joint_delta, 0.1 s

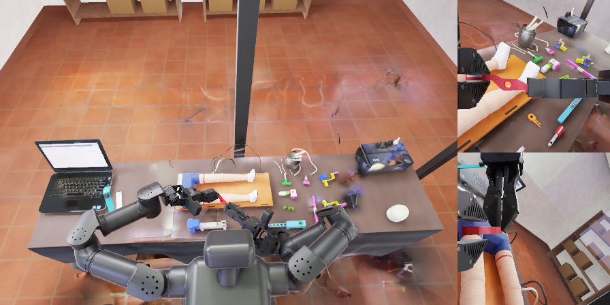R joints -79 -56 145 -143 -64 -56 -42, 333 -15 199, 71 68 -17, 45 -63 -64, 25. L joints -103 71 -110 -130 11 2 -28, 395 42 201, 31 -74 -59, -54 37 -75, 8. Camera -82 -1 1339, 53 -2 -84, -4 -100 0

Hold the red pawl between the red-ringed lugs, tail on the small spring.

R502512490507492498496499 L500500500500500500500492
